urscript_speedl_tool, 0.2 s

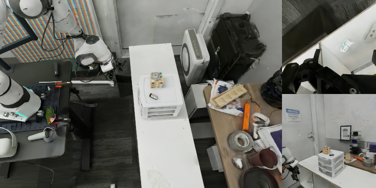R -156 1022 654, 27 96 -1, 50 -13 86, 88. Camera 1263, 0 89 45, 100 0 0

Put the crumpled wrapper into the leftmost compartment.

speedl(in_tool([0.002, 0.002, 0.005, 0.00, 0.00, 0.00]), a=5)
rq_move(0)
